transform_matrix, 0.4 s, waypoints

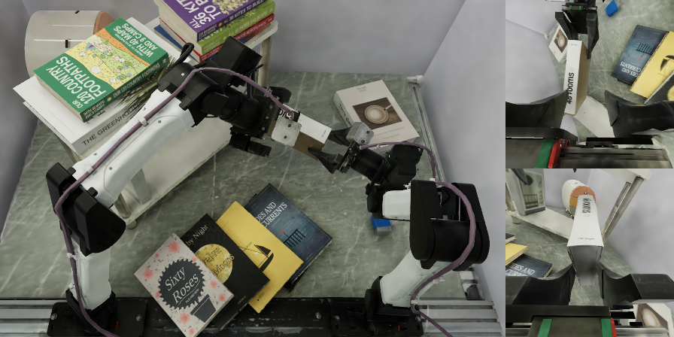R 366 -181 172, 51 86 6, 81 -50 32, 40. L 324 -56 283, 12 -72 -69, -81 32 -48, 74. Camera -180 6 957, 52 -4 -86, -1 -100 4
right matrix: -0.301 0.805 0.511 0.366 0.115 -0.501 0.858 -0.181 0.947 0.317 0.058 0.172; gripper: 0.040
left matrix: -0.568 -0.814 0.123 0.324 -0.618 0.323 -0.716 -0.056 0.543 -0.483 -0.687 0.283; gripper: 0.074

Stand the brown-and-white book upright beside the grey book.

right matrix: -0.450 0.779 0.437 0.367 0.173 -0.404 0.898 -0.171 0.876 0.479 0.047 0.174; gripper: 0.028
left matrix: -0.638 -0.768 0.065 0.335 -0.525 0.371 -0.766 -0.083 0.563 -0.522 -0.640 0.277
